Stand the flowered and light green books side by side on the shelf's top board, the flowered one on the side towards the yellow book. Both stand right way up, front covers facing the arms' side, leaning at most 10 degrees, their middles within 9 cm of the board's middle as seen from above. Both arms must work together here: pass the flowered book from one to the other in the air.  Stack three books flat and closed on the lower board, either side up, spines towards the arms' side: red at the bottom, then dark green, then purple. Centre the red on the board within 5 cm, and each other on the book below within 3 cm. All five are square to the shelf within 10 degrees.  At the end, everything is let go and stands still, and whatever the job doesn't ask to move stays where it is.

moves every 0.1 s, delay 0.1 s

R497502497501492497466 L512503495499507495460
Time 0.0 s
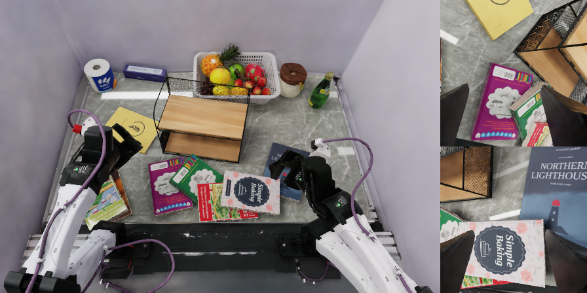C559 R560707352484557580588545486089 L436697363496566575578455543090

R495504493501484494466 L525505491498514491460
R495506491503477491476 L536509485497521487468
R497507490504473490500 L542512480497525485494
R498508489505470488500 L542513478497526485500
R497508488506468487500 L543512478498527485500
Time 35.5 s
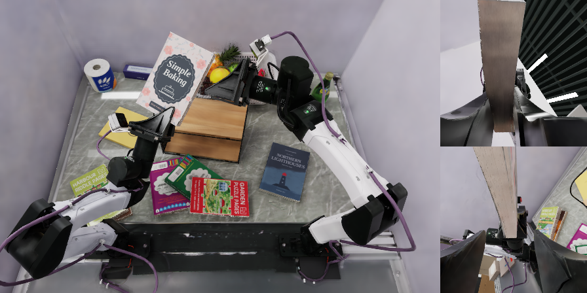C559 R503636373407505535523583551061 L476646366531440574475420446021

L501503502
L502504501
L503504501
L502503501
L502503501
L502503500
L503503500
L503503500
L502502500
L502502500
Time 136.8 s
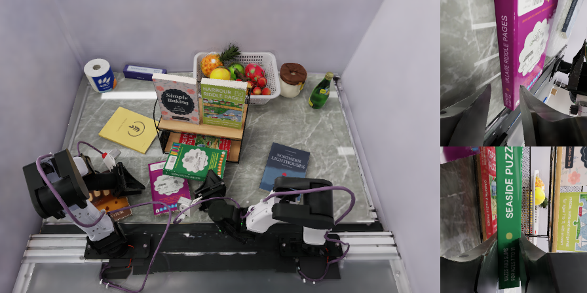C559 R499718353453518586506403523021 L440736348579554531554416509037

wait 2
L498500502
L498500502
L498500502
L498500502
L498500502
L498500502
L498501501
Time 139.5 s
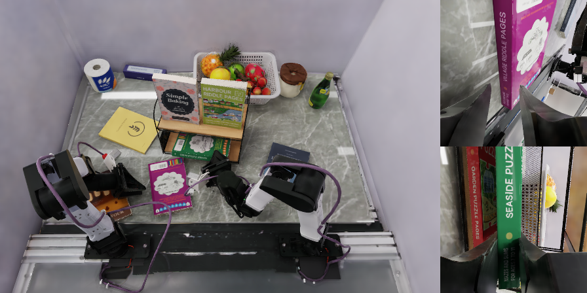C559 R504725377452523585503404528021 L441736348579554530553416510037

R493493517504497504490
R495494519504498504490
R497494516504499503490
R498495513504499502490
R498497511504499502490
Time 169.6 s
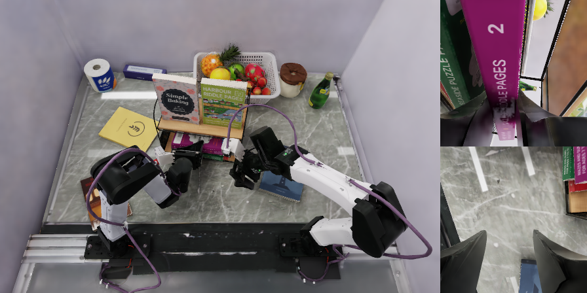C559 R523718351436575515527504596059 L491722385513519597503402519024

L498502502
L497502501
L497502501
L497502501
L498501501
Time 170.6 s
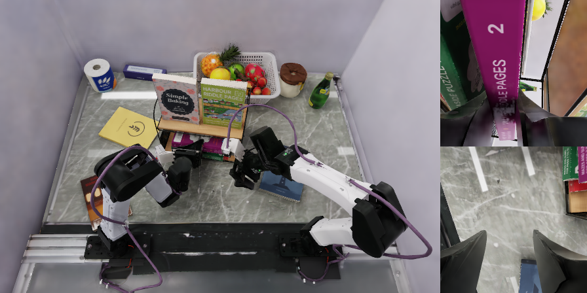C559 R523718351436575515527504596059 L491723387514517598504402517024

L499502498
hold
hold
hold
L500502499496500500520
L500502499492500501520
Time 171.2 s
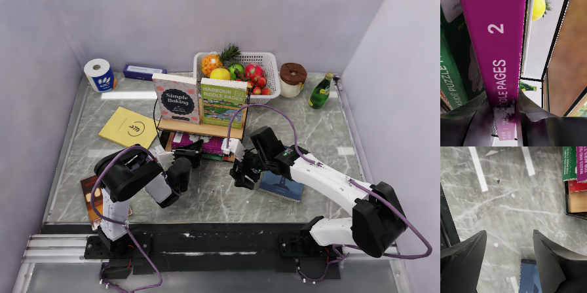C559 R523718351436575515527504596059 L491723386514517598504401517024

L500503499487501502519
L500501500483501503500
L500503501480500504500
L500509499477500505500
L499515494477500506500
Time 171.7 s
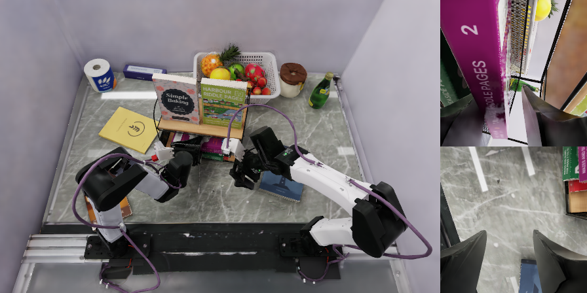C559 R523718351436575515527504596059 L491720387514527595505404527043

L497517490478500506500
L495517484481500506500
L493515479483500506500
L493512476487499505500
L494509474491499503500
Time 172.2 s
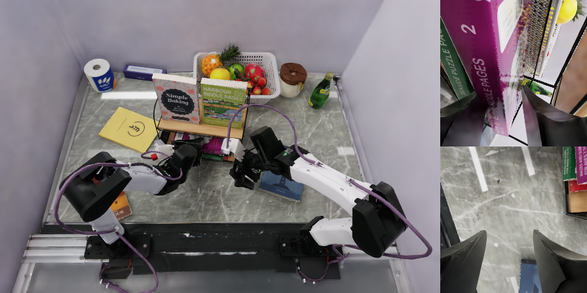C559 R523718351436575515527504596059 L491722385513544589508410544043

L494507473494499503500
L491507471495499504500
L488497471496498505500
L487486472497497504500
L487476478497497505500
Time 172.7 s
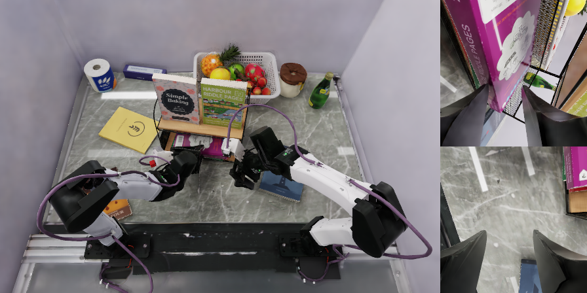C559 R523718351436575515527504596059 L491720376516547587508412546043

L485477484495496507500
L485493490493496509500
L488503493493497510500
L488514493493497510500
L488516493494497510500
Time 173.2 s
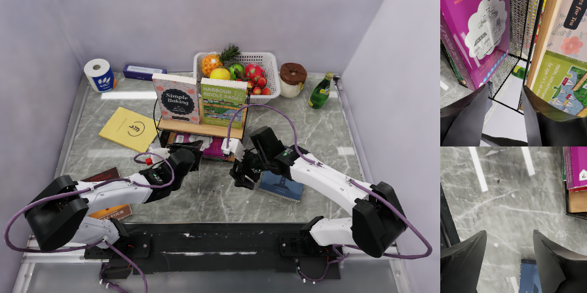C559 R523718351436575515527504596059 L491708373517545588506411545043

L490513494495497508500
L491511495496498507500
L492509495496498506500
L494507496496499505500
L495505497497499504500
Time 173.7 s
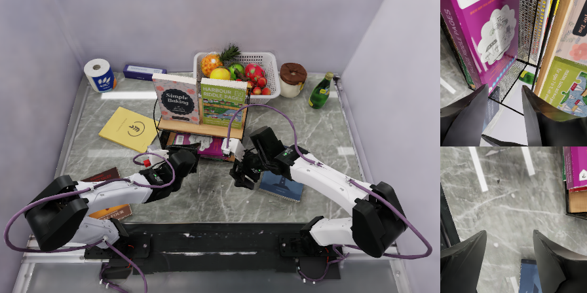C559 R523718351436575515527504596059 L489711372513548587509412547043

L497504498498500502500
L498503498
hold
hold
hold
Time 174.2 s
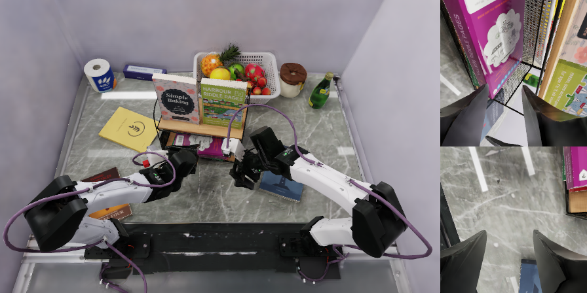C559 R523718351436575515527504596059 L488712372511550586511414549043

hold
hold
hold
hold
hold
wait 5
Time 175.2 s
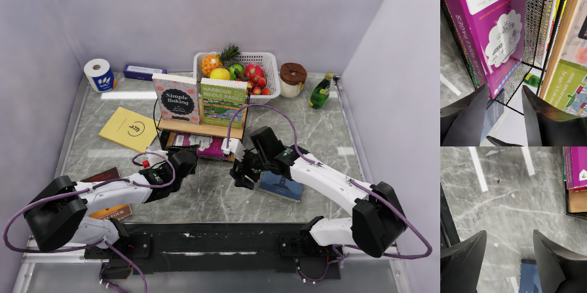C559 R523718351436575515527504596059 L488712372511550586511414549043

hold
hold
hold
hold
hold
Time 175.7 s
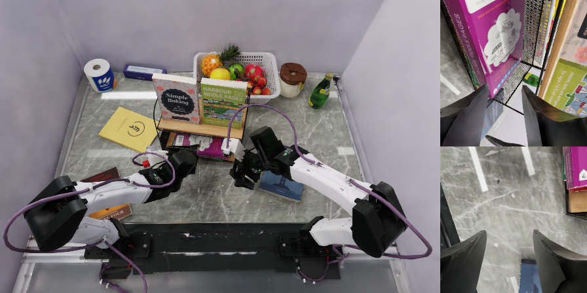C559 R523718351436575515527504596059 L488712372512550586511414549043

done
